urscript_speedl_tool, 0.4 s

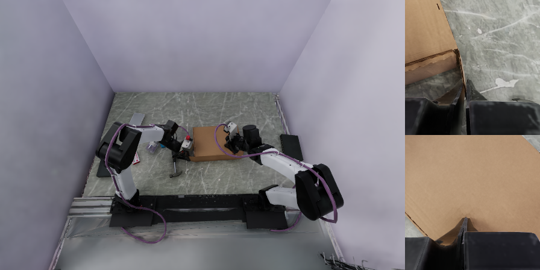R 141 775 408, -62 59 52, 63 -2 78, 0. L -54 826 349, 79 52 -31, -29 -12 -95, 5. Camera 855, 2 86 52, 100 -2 0

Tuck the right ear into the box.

speedl(in_tool([0.000, -0.001, 0.000, 0.00, 0.00, 0.00]), a=5) # right
rq_move(255) # right
speedl(in_tool([0.005, 0.029, 0.006, 0.08, 0.09, -0.82]), a=5) # left
rq_move(242) # left
